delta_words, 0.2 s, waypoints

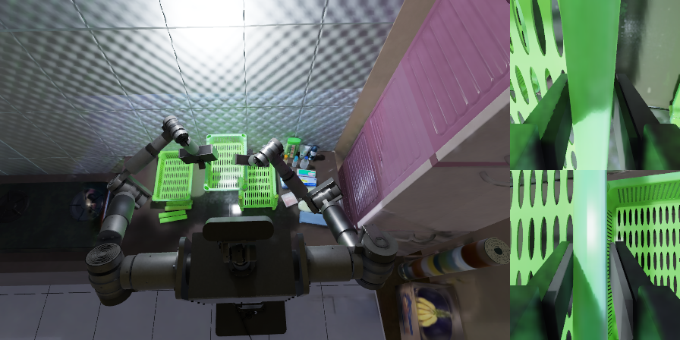R -46 1169 654, -23 86 46, 97 24 3, 16. L -228 1177 650, 18 97 15, -98 18 -3, 16. Camera 1419, 0 89 46, 100 0 0

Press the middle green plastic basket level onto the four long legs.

R right 13 down 2 near 3 cw 1 close 16 L right 15 near 2 tipaway 0 close 16
